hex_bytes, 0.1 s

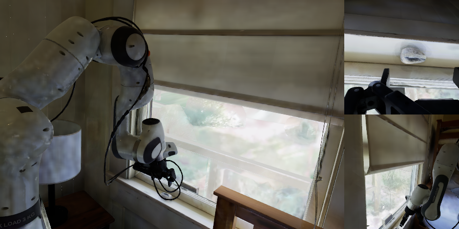R 2 552 972, 18 93 32, -87 0 50, 88. Camera 560, 2 22 97, 100 -9 0

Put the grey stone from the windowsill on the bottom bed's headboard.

81881D8237F47FB7FC000
